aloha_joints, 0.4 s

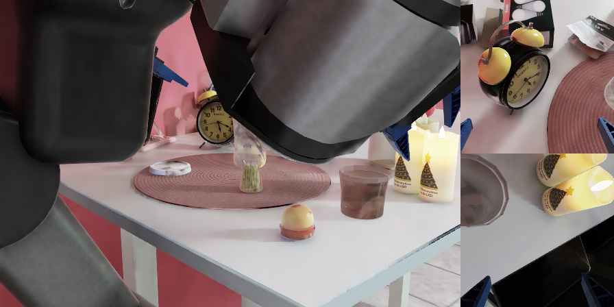R joints 13 -48 -13 -145 134 -75 44, 338 -279 136, 61 18 -77, 78 -31 54, 72. L joints 21 29 29 -142 -120 -65 -75, 345 307 171, 79 -24 -56, -29 -96 0, 101. Camera -286 -585 270, 65 73 -24, 75 -67 0
[0.364, 0.501, 0.500, -2.482, -2.103, -1.139, -1.313, 1.00, 0.231, -0.830, -0.231, -2.525, 2.340, -1.302, 0.769, 0.72]

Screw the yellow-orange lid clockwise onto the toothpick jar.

[0.364, 0.501, 0.500, -2.482, -2.103, -1.139, -1.313, 1.00, -0.068, -1.189, 0.147, -2.478, 2.294, -1.332, 0.406, 0.71]
